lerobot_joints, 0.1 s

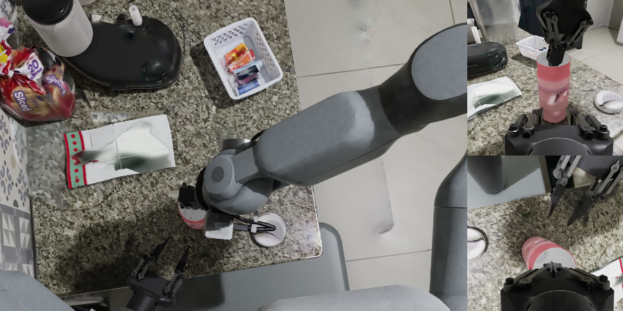R joints 36 77 -99 113 7 -18 -38, 296 84 118, 5 25 -97, 19 95 25, 0. L joints 171 50 -40 -123 -37 -39 -81, 226 124 96, 72 -48 -50, -56 -83 -1, 39. Camera 127 31 1350, 20 -3 -98, -13 -99 0
{"right_j1.pos": 36.2, "right_j2.pos": 76.6, "right_j3.pos": -98.6, "right_j4.pos": 113.0, "right_j5.pos": 7.0, "right_j6.pos": -18.2, "right_j7.pos": -37.6, "right_grip.pos": 0, "left_j1.pos": 171.5, "left_j2.pos": 50.0, "left_j3.pos": -40.2, "left_j4.pos": -123.4, "left_j5.pos": -37.2, "left_j6.pos": -39.4, "left_j7.pos": -81.0, "left_grip.pos": 44}

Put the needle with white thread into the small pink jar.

{"right_j1.pos": 35.6, "right_j2.pos": 76.5, "right_j3.pos": -98.3, "right_j4.pos": 112.8, "right_j5.pos": 6.9, "right_j6.pos": -18.3, "right_j7.pos": -37.8, "right_grip.pos": 0, "left_j1.pos": 171.5, "left_j2.pos": 50.0, "left_j3.pos": -40.2, "left_j4.pos": -123.4, "left_j5.pos": -37.2, "left_j6.pos": -39.4, "left_j7.pos": -81.0, "left_grip.pos": 44}
